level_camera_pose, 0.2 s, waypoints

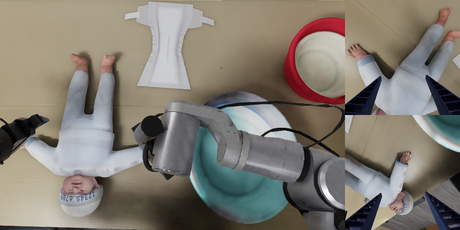R -67 754 7, -21 98 -4, 57 9 -81, 85. L -401 813 76, 9 93 36, 76 -30 58, 86. Camera 970, -1 99 14, 100 1 0
R483689252479598496557509419085 L400703269509593536576470558086

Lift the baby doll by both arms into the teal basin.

R475692250470595495549511414085 L397706266511596527571473566086
